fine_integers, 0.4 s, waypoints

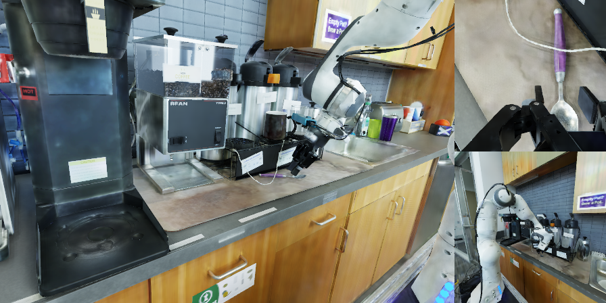R 486 -90 37, 27 41 -87, 81 -58 -2, 43. Camera -32 623 345, 75 -60 -29, -61 -79 6
48593,-8977,3676,-25110,-12824,-6396,4311

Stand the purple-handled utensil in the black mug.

49802,-8394,1876,-25281,-12750,-6685,3872
